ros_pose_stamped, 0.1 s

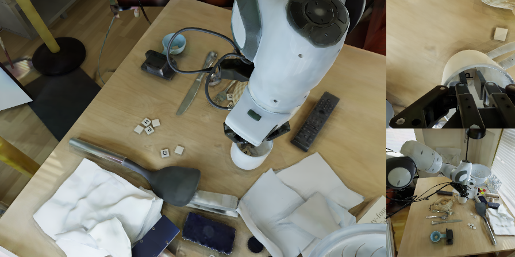R 714 122 70, -3 -3 -100, -8 100 -3, 17. Camera 961 -1 596, -47 0 -88, 0 100 0
pose: {position: {x: 0.7143, y: 0.1216, z: 0.0700}, orientation: {x: 0.041, y: -0.999, z: 0.014, w: 0.016}}
gripper: {position: 0.0168}

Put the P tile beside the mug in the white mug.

pose: {position: {x: 0.7235, y: 0.1277, z: 0.0730}, orientation: {x: 0.041, y: -0.999, z: 0.002, w: 0.005}}
gripper: {position: 0.0003}
